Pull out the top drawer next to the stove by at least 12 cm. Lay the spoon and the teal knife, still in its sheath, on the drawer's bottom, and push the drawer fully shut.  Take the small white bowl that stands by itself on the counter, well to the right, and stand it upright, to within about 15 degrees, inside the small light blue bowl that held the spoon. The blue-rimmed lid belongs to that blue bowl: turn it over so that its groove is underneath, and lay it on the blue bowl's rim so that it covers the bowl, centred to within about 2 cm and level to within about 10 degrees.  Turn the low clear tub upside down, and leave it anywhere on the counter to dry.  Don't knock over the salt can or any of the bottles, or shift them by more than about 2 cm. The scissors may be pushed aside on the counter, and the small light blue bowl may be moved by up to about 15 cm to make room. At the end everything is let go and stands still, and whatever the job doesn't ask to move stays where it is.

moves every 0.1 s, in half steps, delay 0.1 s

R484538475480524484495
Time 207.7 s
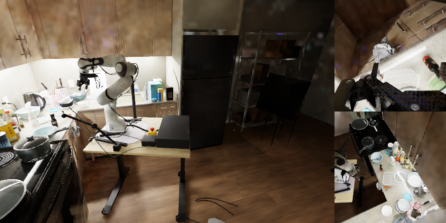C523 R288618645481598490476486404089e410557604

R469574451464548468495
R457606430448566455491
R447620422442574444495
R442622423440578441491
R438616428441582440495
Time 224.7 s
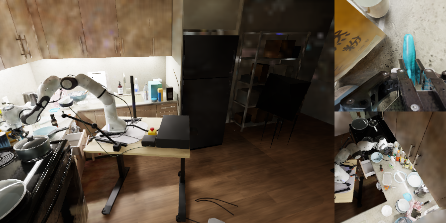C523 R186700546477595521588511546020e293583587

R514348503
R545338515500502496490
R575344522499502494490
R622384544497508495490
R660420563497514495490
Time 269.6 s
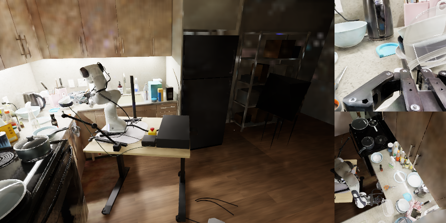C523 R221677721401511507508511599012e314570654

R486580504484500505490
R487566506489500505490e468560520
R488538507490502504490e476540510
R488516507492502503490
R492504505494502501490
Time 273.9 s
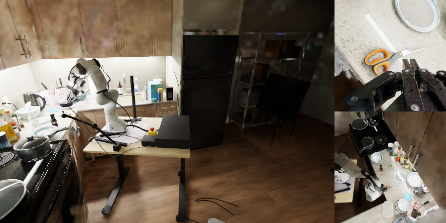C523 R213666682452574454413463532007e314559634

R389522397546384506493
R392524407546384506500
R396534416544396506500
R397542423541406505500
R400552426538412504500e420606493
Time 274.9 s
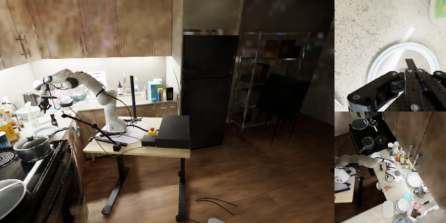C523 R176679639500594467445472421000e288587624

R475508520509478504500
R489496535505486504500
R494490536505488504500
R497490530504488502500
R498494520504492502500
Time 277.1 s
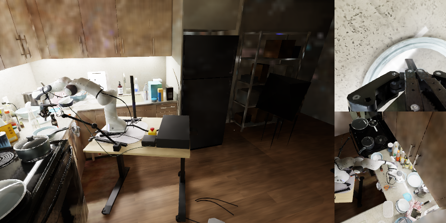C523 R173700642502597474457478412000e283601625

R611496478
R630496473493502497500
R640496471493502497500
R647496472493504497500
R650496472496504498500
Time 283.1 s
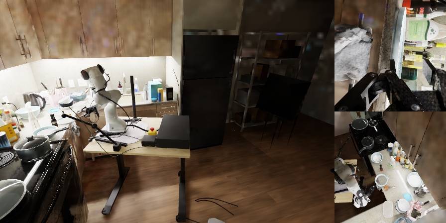C523 R250694665429515431491401488046e313576659

R452536461478502514500
R450526458488498503500
R464518468493496497500
R479516478495494496500
R492520486496496493500
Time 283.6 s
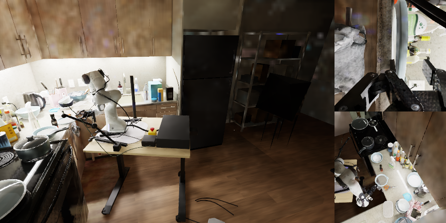C523 R243697660426499433503400498046e310587665

R497522488496496493500
R499522487495496492500
R499522487495496492500
R499522487495496492460
R498518489497496492460
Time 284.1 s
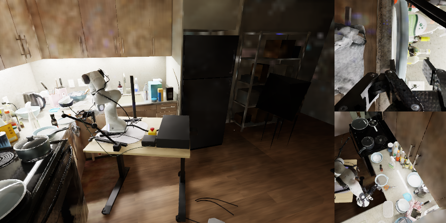C523 R243697660426499433503400499045e310588665

R499514494499496494460
R499508498500498496467
R500504500501498497476
R501500502501498497484
R508466502497498495484
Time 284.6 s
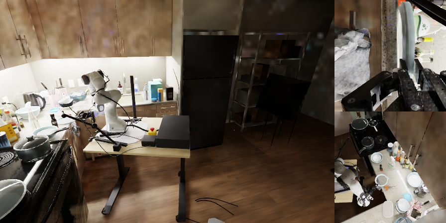C523 R242700659427500432500400500016e309588664

R515430502493498493484
R533398503477496474490
R549370503459494457490
R569358497435492434490
R579354491419490419490
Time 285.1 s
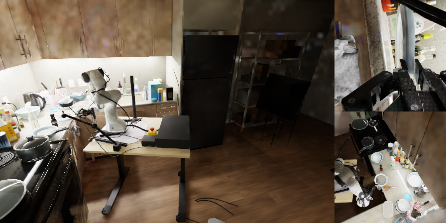C523 R244691661429501430484402514016e312582662

R584362471411490407490
R582372454407492400490
R579382427407492396490
R575390406405492394490
R565404382407492393490
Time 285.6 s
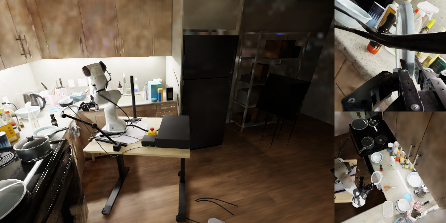C523 R256671658435504424432451555016e321566654

R558414367409490392490
R548436350414492393490
R539454339421492392490
R529474324426492393490
R523484314428492392490
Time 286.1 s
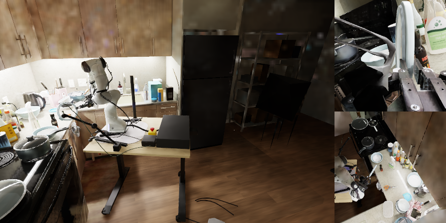C523 R263662635443503418425539553016e326555642

R509488315429494394490
R497492322430498395490
R478496337442500411490
R465502350453500425490
R449508365461500434490
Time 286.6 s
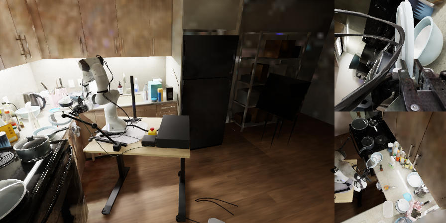C523 R262664603451502413469593520016e325551632

R436512375465500440490
R430520407475502457490
R426532435483502473490
R445526468492504486490
R464518492494504494490
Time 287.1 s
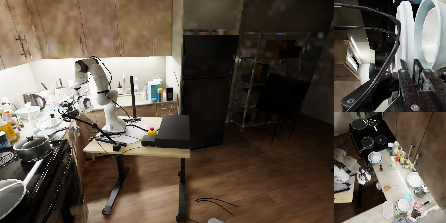C523 R251668582454503411499600503016e319553624

R480508503496504498490
R489500505497506499490
R492496505497506502490
R493494504497506502490
R497494502
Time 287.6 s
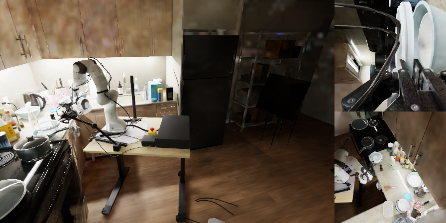C523 R247670581453503412502600502016e315555625

R500494500
R502494499
R503494498
R503496498
R504498500
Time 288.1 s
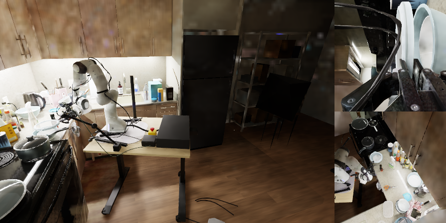C523 R247670582452502412502600501016e315555625

R504498500
hold
hold
hold
hold
hold
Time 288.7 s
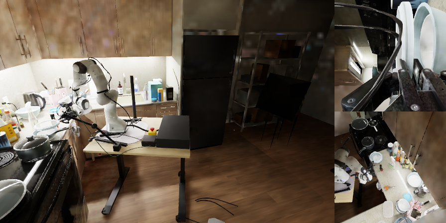C523 R247670582452501413502600501016e315555625

hold
hold
hold
R501520497
R500540496
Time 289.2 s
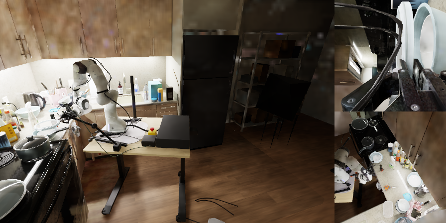C523 R247670582452501413501600501016e314556625

R496550493
R493556493
R486548490
R480538487
R479526489
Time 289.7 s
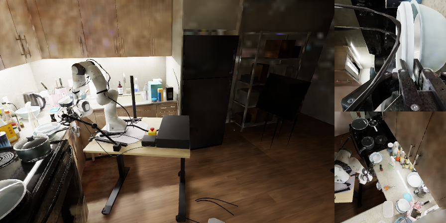C523 R248676580451502413501600501016e310559626

R484518493
R486512497
R490510499
R490508499500498500532
R490508499500498500532
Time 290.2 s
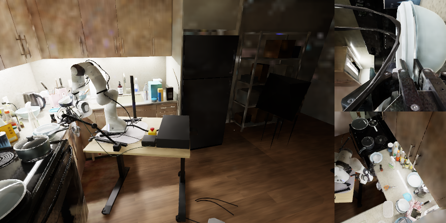C523 R247678579451501413501600501016e308561626

R492508498500498500532
R496508498502498499523
R514508527502498499514
R534508554502498499505
R533504553
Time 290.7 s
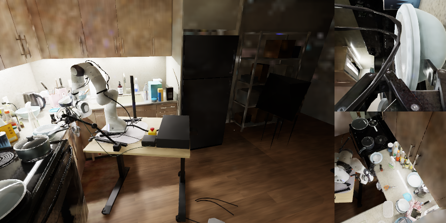C523 R246679580451501413501600501049e307562627

R528500541
R521500522500496500473
R519500507500494500473
R516502499500494500460
R512502497501494502464
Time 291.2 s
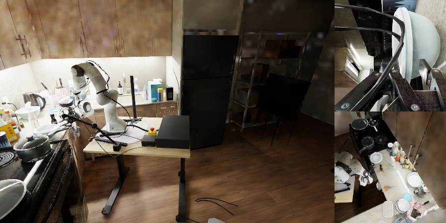C523 R248680586450501413501600501031e307563629

R507502489501494502474
R501502478501496502484
R496502472500496500493
R493502469
R489502471
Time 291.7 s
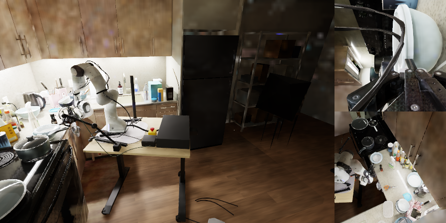C523 R248680583451500413501600500000e306563628

R487504472
R491504482
R495506492
R498508497506500499500
R498508501506500499500
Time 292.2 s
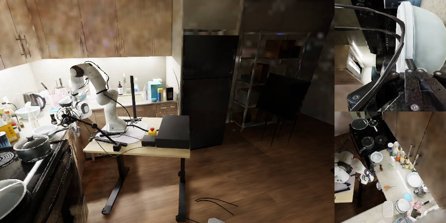C523 R246679579452499412500600499000e305564627

R500508500505500497500
R500508500505500497500
R500506500
hold
hold
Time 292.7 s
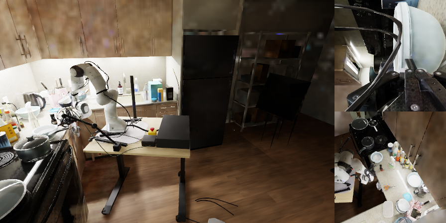C523 R246680579452501412501600501000e305564627

hold
R500496500
R500494500
R500494500
R500494500
R503496501
hold
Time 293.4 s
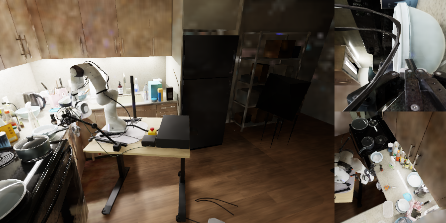C523 R245680579452501412501600501000e306563626

hold
hold
hold
hold
hold
hold
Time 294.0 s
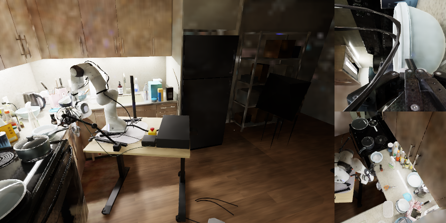C523 R246680579452502412501600501000e306563626

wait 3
R511492521
R522484543
R529460555508500497524
R535436560515498493524
R536414558521498489540
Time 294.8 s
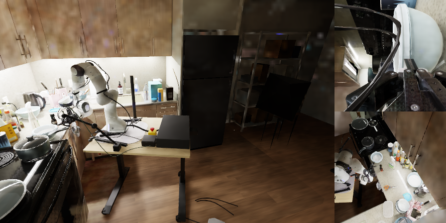C523 R247679583451504413503600503008e310560626

R537398552525498487538
R532416532519498493529
R527442516511498495521
R524474504506496499512
R520498502
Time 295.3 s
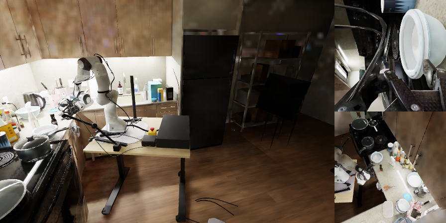C523 R250665591451516415508599514049e329547622

R515508502
R511508503
R507506503
R502504503
R499502503
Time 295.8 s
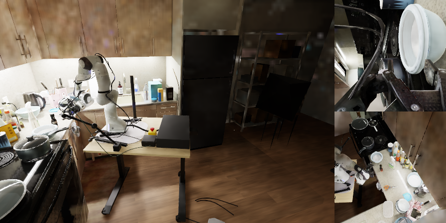C523 R253665591452518414509598515051e331546621

R497502502
R497502502
R496500500
R494500501
R496498500
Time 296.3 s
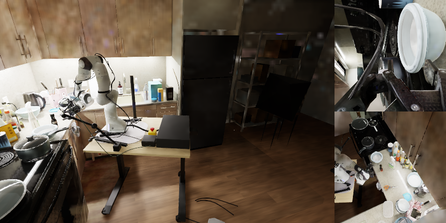C523 R253665591453518414509598516051e331546622

R497498499
hold
hold
hold
hold
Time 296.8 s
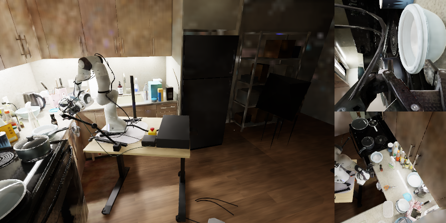C523 R252665591453517414509598515051e330546622

hold
hold
hold
hold
hold
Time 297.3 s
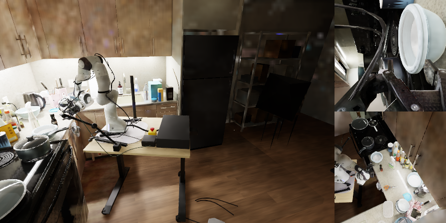C523 R252665591453517414509598515051e330546622

hold
hold
hold
hold
hold
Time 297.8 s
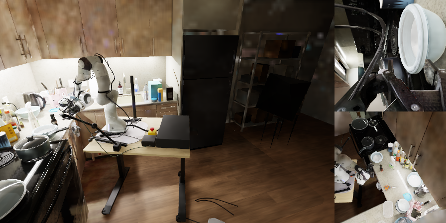C523 R252665591453517414508598515051e330546622

done
